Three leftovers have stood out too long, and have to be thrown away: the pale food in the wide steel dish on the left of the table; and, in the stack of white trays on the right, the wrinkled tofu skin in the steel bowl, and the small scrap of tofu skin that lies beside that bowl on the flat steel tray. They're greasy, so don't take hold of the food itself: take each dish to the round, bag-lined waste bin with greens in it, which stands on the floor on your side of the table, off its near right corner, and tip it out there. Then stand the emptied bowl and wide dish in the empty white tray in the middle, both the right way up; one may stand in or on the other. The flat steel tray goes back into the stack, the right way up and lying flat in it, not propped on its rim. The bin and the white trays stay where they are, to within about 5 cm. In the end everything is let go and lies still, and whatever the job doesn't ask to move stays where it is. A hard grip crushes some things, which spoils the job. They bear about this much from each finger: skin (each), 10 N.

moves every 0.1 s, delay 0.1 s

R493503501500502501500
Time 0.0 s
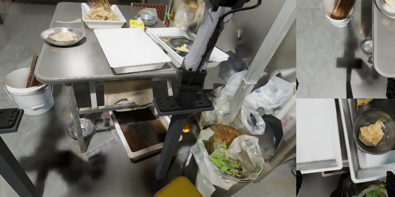C539 R541527438488589543597501525094 L369529395490589544597499524094

R485506502500503503500
R472512503500506505492
R465514506502510507492
R463512507503513507500
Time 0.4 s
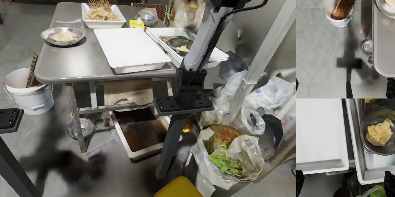C539 R535531438485591540597504526089 L369529395490589544597499524094

R464508509505516508493
R464506511506517509493
R464507511506518510500
R474503510506516508500
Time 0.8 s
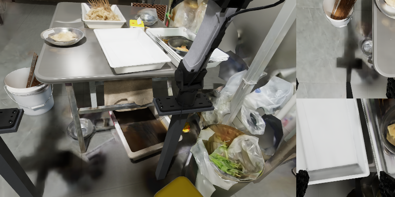C539 R521538438483590540598510518080 L369529395490589544597499524094

R473503511506516508494
R470506513506516508494
R463511512505516509500
R472510512503514507500
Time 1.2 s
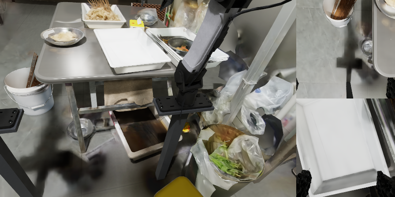C539 R512540439482588544598516509074 L369529395490589544597499524094

R471510514503515507493
R469511515504515508493
R461514513504515509500
R470512511503513507500
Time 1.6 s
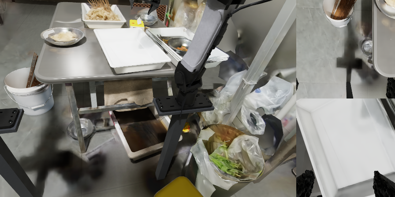C539 R502545441481587546598522500068 L369529395490589544597499524094

R470510513503514507493
R468510513504515508493
R461513513504515509500
R469510511504513507500
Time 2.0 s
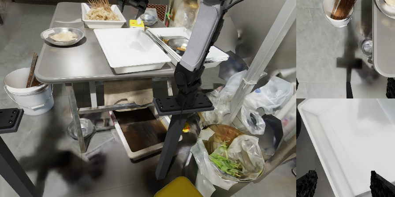C539 R489551442480585548596528490061 L369529395490589544597499524094

R470510512504514508493
R468509513504515508493
R461512513504515509500
R467508512504512508500
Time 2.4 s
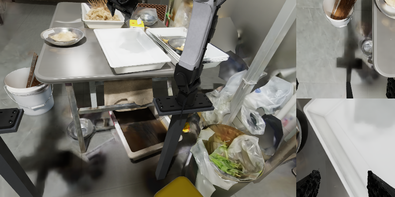C539 R479557443480585550593533481055 L369529395490589544597499524094

R465502514505513510494
R462497516506514511494
R455500516506515511500
R464501513505512509500
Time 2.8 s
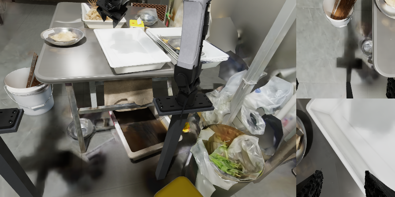C539 R470562445480584551589537474049 L369529395490589544597499524094

R466503512505513509493
R465503513505514510493
R457504514505515511500
R465503511505512509500
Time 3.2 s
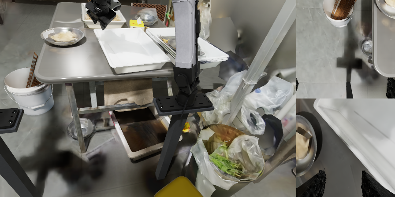C539 R458567447480582554583544465042 L369529395490589544597499524094

R466505511504512508493
R465504512504513509493
R457506513505514510500
R467506509504512508500
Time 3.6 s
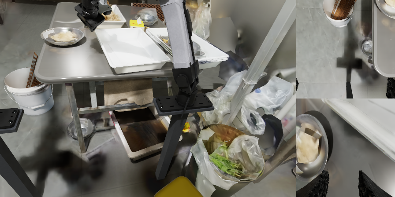C539 R446571449479580557576550458036 L369529395490589544597499524094

R470507508504512507494
R474504509504511507494
R474503510504511507500
R478505507503510505500
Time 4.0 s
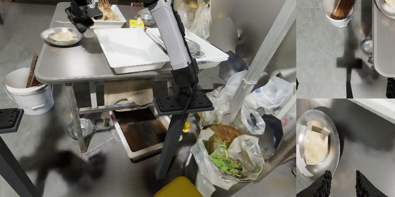C539 R436575450478578559569555453030 L369529395490589544597499524094

R481504506503509504500
R486503505503507503500
R491504503502506501500
R493504503502506500500
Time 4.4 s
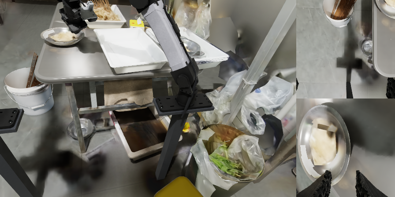C539 R430576452478576561563559450030 L369529395490589544597499524094

R492504503502506500500
R494505501501505499500
R495507500501505498500
R498507500501504497500
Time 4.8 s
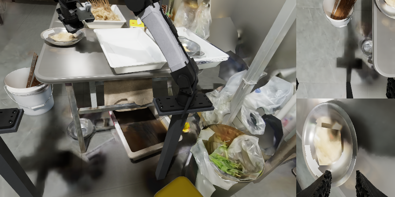C539 R426576453477574563559562449030 L369529395490589544597499524094

R501506500501504497500
R504506499501503496500
R505505499501503496500
R504504499501503496500
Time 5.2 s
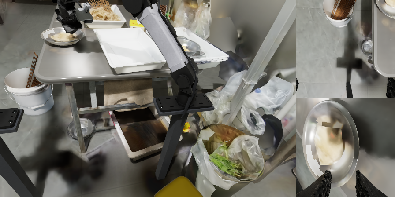C539 R425577453477574563558562448030 L369529395490589544597499524094

R504505499501503496500
R504504499500502497500
R503503499
R503502500
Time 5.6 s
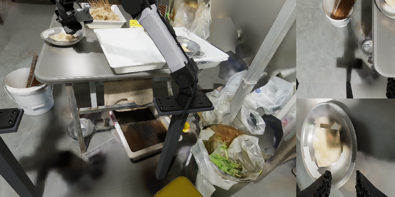C539 R426578453480574564559561447030 L369529395490589544597499524094

hold
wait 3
R498507504
R496514507
R493526514
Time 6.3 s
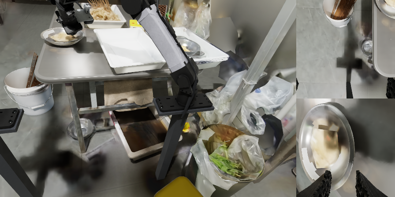C539 R426579453481575564559560447030 L369529395490589544597499524094

R490533520
R488527520501499503500
R488522525502499504500
R487516528503499505500
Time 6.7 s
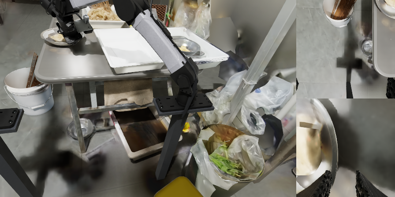C539 R425592454485577562562556445030 L369529395490589544597499524094

R486511529503499506500
R487510527502498505500
R492511521501498503500
R495512517500497502500
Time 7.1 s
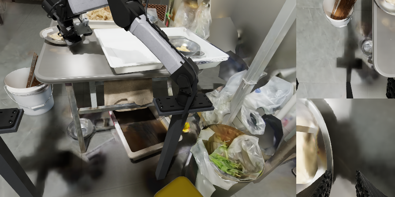C539 R422595461483575564559560446030 L369529395490589544597499524094

R496509511500497502500
R494500509500497503500
R493498508500497504470
R494498508500497504470
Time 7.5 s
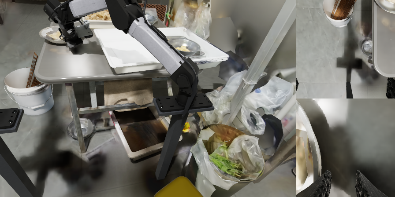C539 R422599462485575564560559446020 L369529395490589544597499524094

R495499507500497503490
R495499507500497503500
R496499507500497503500
R496499505500498503500
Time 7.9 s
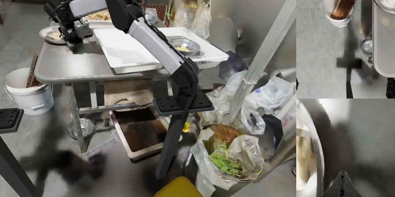C539 R422598463483575564560560446000 L369529395490589544597499524094

R498487501
R500474497
R502452495501500501500
R505430494502500502500
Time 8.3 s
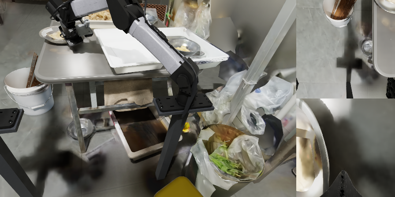C539 R421597465481574564559561447000 L369529395490589544597499524094

R507422492
R508418491502500502500
R507432492
R509452492
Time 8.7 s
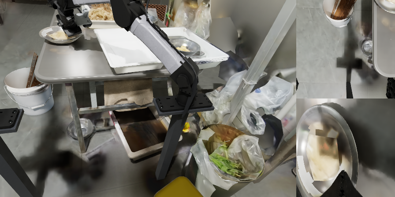C539 R420583465478573565558563448000 L369529395490589544597499524094

R510471491
R510478491
R508476492
R507475493
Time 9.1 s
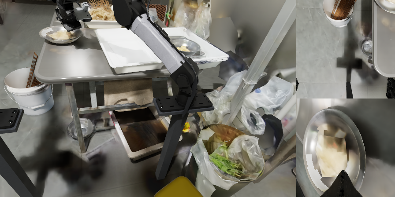C539 R421580464479573565558563448000 L369529395490589544597499524094

R506476494
R504479497
R502487499
R501498500
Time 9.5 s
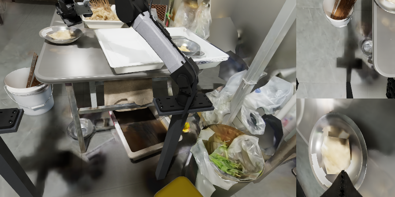C539 R423573463478573565558563448000 L369529395490589544597499524094

R501505500
R500505501
R500505501
R499504501
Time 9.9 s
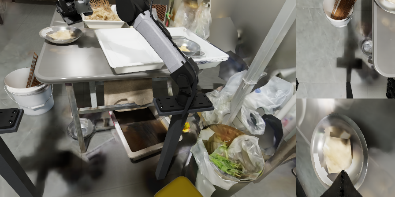C539 R423572463478573565558563448000 L369529395490589544597499524094

R499505501
R499505500
R499505500
R498505500
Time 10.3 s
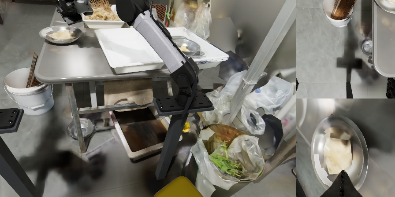C539 R423572464479572566558563448000 L369529395490589544597499524094

R498505500
R498505500
R498505500
R499505500
R499505500
R499505500
R499505500
R499504500
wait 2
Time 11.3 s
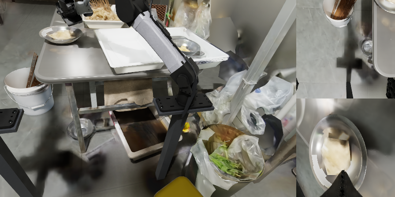C539 R423573464480573565558563448000 L369529395490589544597499524094

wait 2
R498506499500500501532
R497512498500500500532
R496527497499500499520
R496541495
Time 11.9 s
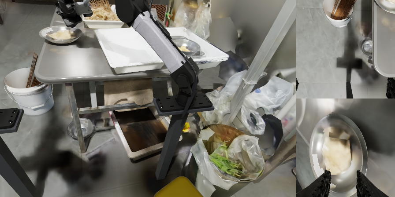C539 R423574463479572566558563449031 L369529395490589544597499524094

R497540496
R497542499498501498500
R495535502
R496525504
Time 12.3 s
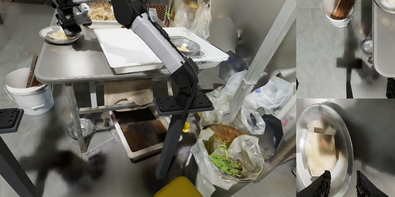C539 R422586462481574564560561448031 L369529395490589544597499524094

R495520508
R495516511
R495512512
R497508513
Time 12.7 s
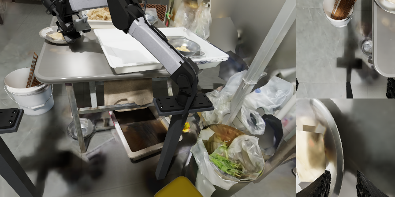C539 R420593463481575564560560447031 L369529395490589544597499524094

R498504512
R498503512
R499505513
R502506512
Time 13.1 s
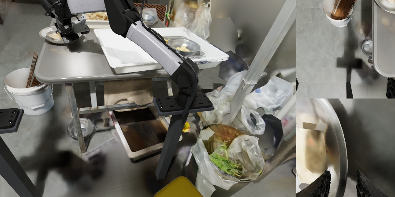C539 R417594464479574565559562448031 L369529395490589544597499524094

R505508512
R507509512498500497500
R509508511498500497500
R511508508497500496500
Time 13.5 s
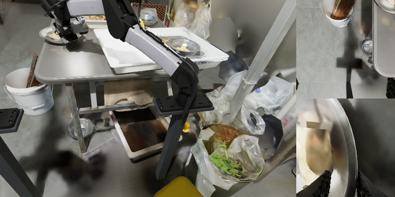C539 R415595467478572566557565449031 L369529395490589544597499524094

R512508506497499495500
R511508504497499495500
R510507504497499495500
R510507504497499496500
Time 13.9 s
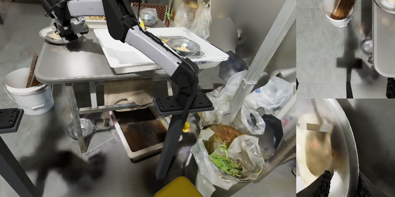C539 R415595467478572566557564448031 L369529395490589544597499524094

R509506504497499496500
R507506502497499497500
R503504499
R499502497
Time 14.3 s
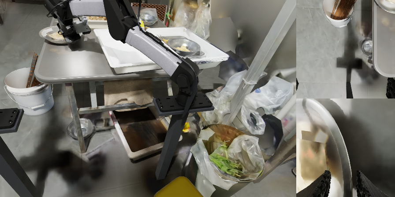C539 R418597469481574564559561447031 L369529395490589544597499524094

R497500497
R496499498
R497498499
R497499499
